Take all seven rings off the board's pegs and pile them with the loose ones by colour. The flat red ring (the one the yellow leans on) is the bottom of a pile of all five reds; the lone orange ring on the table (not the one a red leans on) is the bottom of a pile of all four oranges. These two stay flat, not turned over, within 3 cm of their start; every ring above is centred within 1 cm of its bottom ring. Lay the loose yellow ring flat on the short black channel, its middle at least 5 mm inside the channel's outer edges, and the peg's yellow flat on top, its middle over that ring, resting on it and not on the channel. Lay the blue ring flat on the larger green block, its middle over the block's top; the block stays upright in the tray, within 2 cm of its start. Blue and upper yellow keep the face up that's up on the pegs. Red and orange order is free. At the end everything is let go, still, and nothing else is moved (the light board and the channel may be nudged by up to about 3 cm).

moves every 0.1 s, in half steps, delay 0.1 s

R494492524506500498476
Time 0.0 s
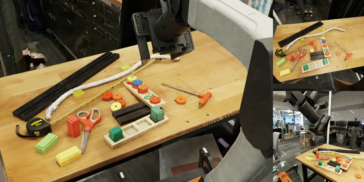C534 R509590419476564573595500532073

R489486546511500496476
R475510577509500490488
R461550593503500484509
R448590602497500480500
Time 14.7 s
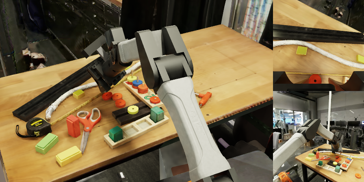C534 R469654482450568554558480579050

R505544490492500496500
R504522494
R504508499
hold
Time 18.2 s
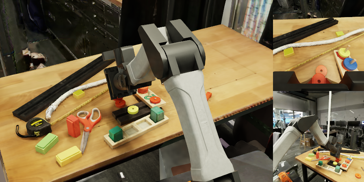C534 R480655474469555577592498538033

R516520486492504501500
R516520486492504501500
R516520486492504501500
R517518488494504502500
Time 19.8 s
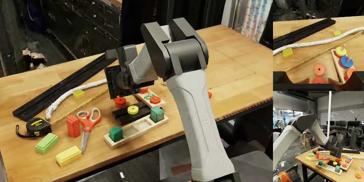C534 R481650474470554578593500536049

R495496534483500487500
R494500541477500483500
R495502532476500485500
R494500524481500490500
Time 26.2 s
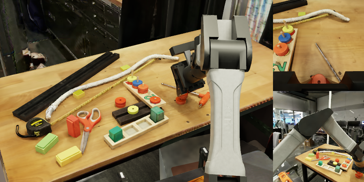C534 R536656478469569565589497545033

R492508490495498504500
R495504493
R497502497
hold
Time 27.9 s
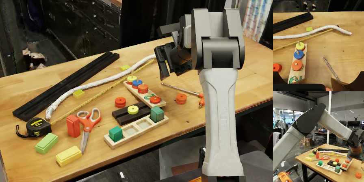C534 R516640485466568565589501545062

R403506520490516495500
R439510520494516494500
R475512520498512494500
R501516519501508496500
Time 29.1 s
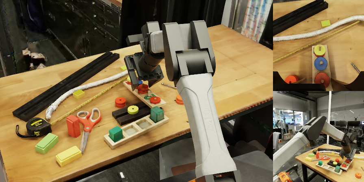C534 R500652483469577555591506542062

R510496511505504496500
R510496511504504494500
R509498507503504497500
R506498506
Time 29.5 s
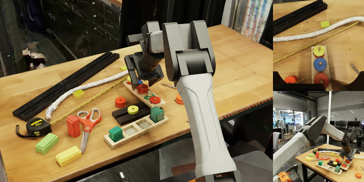C534 R500652484471577556591504541062

R504498505
hold
hold
hold
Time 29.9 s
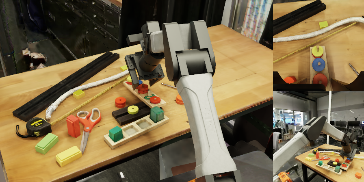C534 R501652484472577557591503541062

hold
R501498502500500500466
R501498502500500500466
R501496502500500500480
R499494503
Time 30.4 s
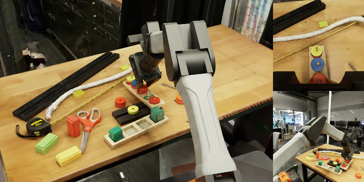C534 R501653484472577557591503541033

R499494503
R499494504
R498452513509500501506
R496412523518500504500
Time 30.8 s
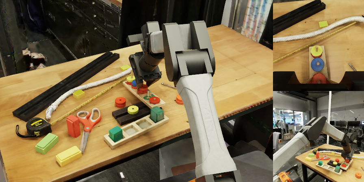C534 R501652484472577557591503541033

R498394518518500504500
R500376511518500502500
R500358513522500503500
R501350519527500503500
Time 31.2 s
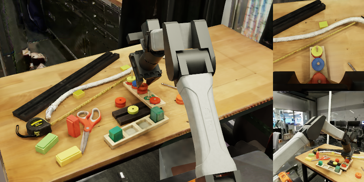C534 R501648484472577557591503541033

R519362518531496504500
R540382517531490504500
R592420503530488500500
R632458484525484497500
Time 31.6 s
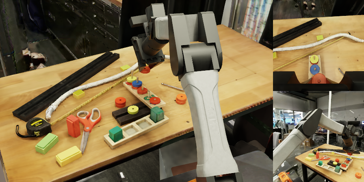C534 R507634488471567568591499541033

R643502461518484496500
R633522451513482495500
R581568443499480498500
R539600443489478500500
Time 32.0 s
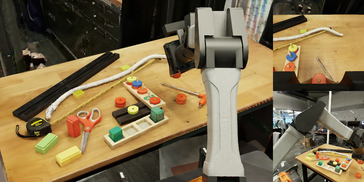C534 R534643482472566570591495540033

R505576460490482502500
R483564470491484503500
R479546471491490503500
R481530477492494503500
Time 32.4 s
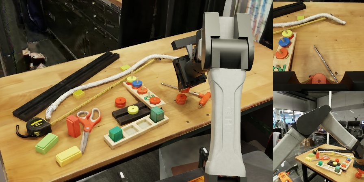C534 R537652479470569565590498544033

R482518481494494502500
R485516482496494501500
R486516484496494501500
R486516484496494501500
R486516484496494501500
R486514484496494501500
R486512486497494503500
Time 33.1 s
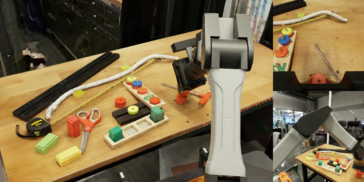C534 R537654478469570565590498544033

R488508490
R490502495
R493498498
R494496502
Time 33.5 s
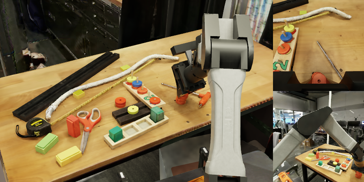C534 R535655476467570563589500546033

R496496501
R498496501
hold
hold
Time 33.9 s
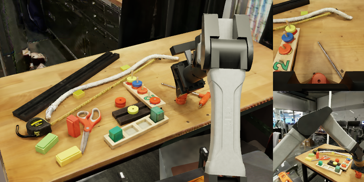C534 R535655476467570563588500547033

hold
R501496502
R501496502
hold
R501496502
hold
R503458514510502498517
R503420525518502498517
R504394528522502496510
R505372530526502497500
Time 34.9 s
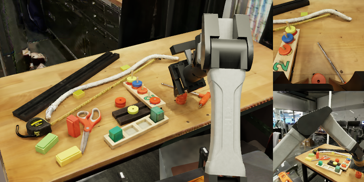C534 R535652477467568565588499547049

R488370536523504498514
R471382538517506500515
R424440543503506501506
R386484544490508502500
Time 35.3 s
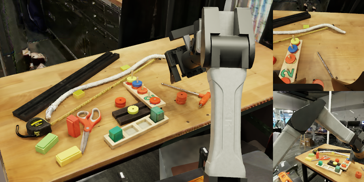C534 R530640481466565568588496547063

R366498542488508502500
R369520531484510502500
R404528516483512500500
R434522518489514500500
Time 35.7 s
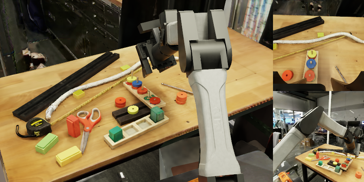C534 R504641484463569561586501551062

R474522516493514498500
R500532513492514496500
R516552503490510495500
R519566495488508496500
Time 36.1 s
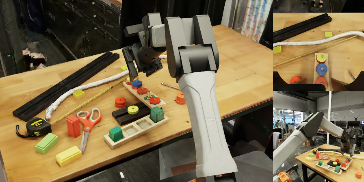C534 R498645484464572559587502549062

R518558496490506497500
R516548496490506497500
R516540496492506496500
R516536496492506496500
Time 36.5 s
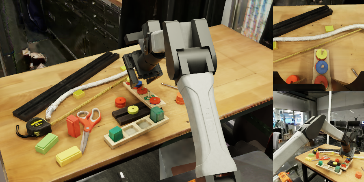C534 R499651483465574557587503549062

R516528498495506498500
R517524500495506498500
R515522501495506498500
R515520501495506498500
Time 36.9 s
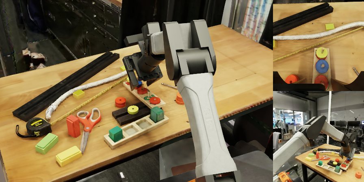C534 R499652483465575556587504549062

R515520501495506498500
R515518501497506497500
R513512502497506499500
R512504504
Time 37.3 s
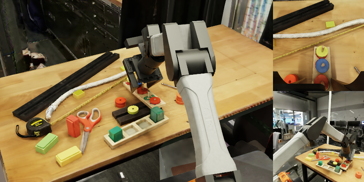C534 R499655483466576555587504549062

R510500505
R508498505
R506498504
R501496504
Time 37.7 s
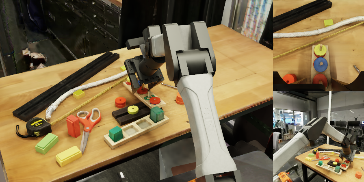C534 R500655483467576555588504547062

R501496504
R501496504
R501496504
R499496503
hold
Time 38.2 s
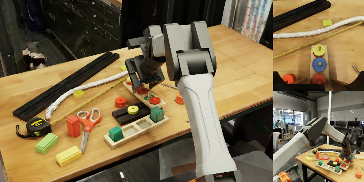C534 R501655483467576556588504547062

hold
hold
R497498499500498500466
R497498499500498500466
R497500499500498500480
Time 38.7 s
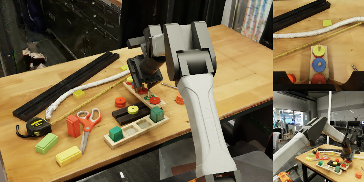C534 R501655483467576556588504547033

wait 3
R495458510509500501506
R493416522518500502500
R496398518518500502500
R499382515517500500500
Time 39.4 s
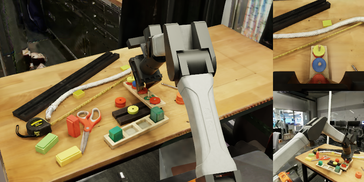C534 R501654483467576556588504547033

R499370515520502501500
R499366520524502502500
R500368517524502502500
R502376512524500502500
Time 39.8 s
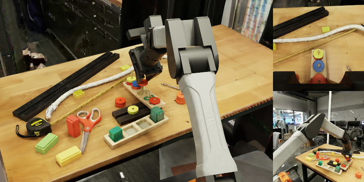C534 R501644484467574559588502547033

R529390511527500503500
R557402509529498502500
R606434493526500501500
R641466478521502499500
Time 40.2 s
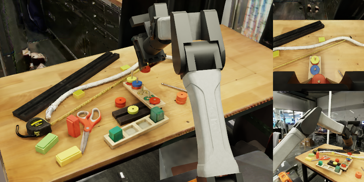C534 R508633487467565569589497546033

R643502461512504498500
R626520454508502497500
R577564449496496499500
R540598447485494501500
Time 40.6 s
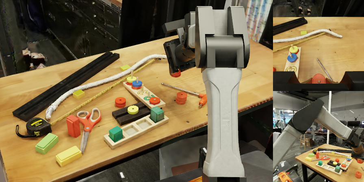C534 R533641482473564572592495539033

R509578461486492503500
R493566469486492503500
R487550471488494502500
R488538472488498502500
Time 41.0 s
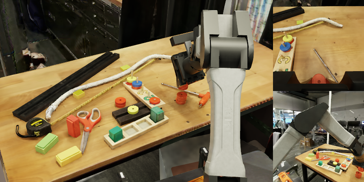C534 R535649480472567569592497540033

R489530474491498503500
R489528476491498503500
R490526478492498503500
R490524478492498503500
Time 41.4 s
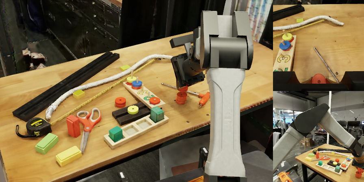C534 R535649479472568568592497540033

R490524478492498503500
R490522478492498503500
R491520482494498502500
R493512488
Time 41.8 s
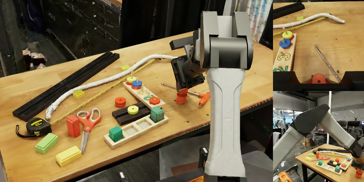C534 R535652477472569566592498540033

R496504495
hold
R499496503
hold
